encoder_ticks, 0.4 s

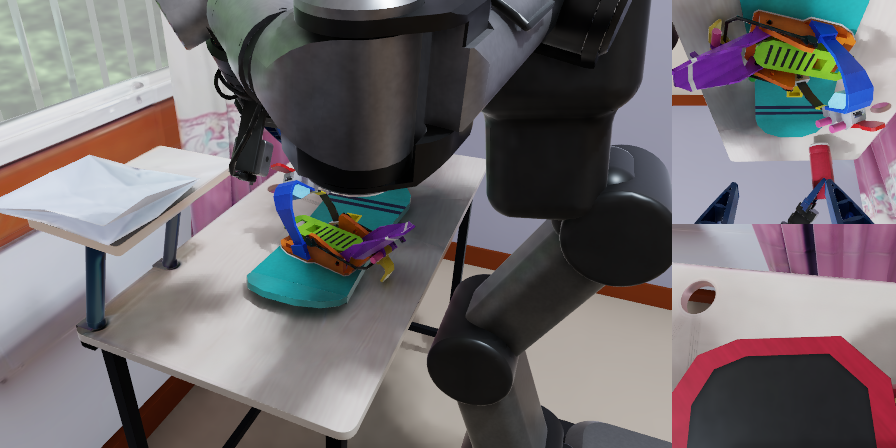R joints -49 -92 85 -80 0 -21 10, 429 -436 142, 58 31 -75, 26 -95 -19, 80. L joints -20 81 -7 -127 -68 -70 136, 283 159 313, 3 -59 -81, 100 6 0, 46. Camera -64 816 601, 35 -79 -50, -91 -41 0
1492,1001,3020,1137,2051,1806,2158,80,1820,2974,1969,604,1269,1249,3596,46

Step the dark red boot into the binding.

1395,957,3044,978,2143,1711,2260,39,1820,2974,1969,604,1269,1249,3596,45
